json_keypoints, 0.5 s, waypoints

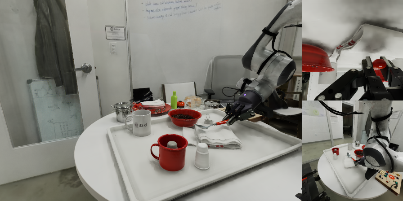R 516 -83 67, 14 78 -61, -99 17 -1, 16. Camera 134 490 327, 85 -46 -26, -48 -88 -2
{"arm": {"points": [499.9, -176.7, 140.0, 534.3, -85.7, 67.5, 498.6, -79.7, 67.2]}}

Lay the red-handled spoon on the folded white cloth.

{"arm": {"points": [493.6, -182.3, 119.7, 516.5, -90.2, 45.6, 496.6, -87.4, 45.7]}}
